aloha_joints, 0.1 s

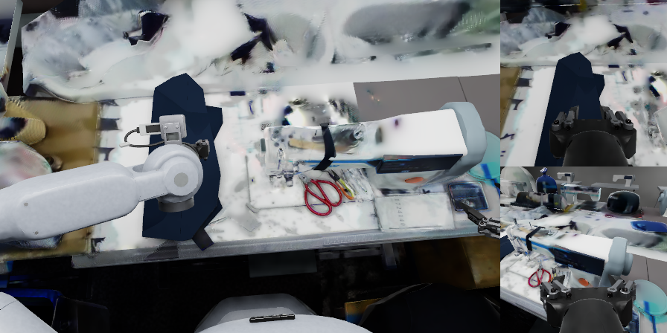R joints -130 50 110 121 52 -35 -54, 304 -456 252, 78 29 -56, 36 -93 1, 90. L joints 131 43 -92 -121 -146 4 -65, 508 133 169, 58 -1 -82, -1 -100 1, 45. Camera 118 27 972, 37 -3 -93, -9 -100 0
[2.286, 0.757, -1.603, -2.111, -2.543, 0.076, -1.139, 0.50, -2.277, 0.868, 1.916, 2.120, 0.906, -0.614, -0.939, 1.00]

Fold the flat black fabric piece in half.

done
